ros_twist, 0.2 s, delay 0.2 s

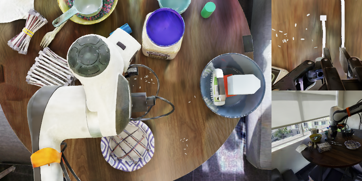R 693 16 55, 0 -3 -100, -11 99 -3, 21. Camera 614 -64 852, 5 3 -100, 0 -100 -3

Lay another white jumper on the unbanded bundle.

twist: {linear: {x: 0.002, y: -0.017, z: -0.028}, angular: {x: 0.00, y: 0.00, z: -0.02}}
gripper: {position: 0.020}
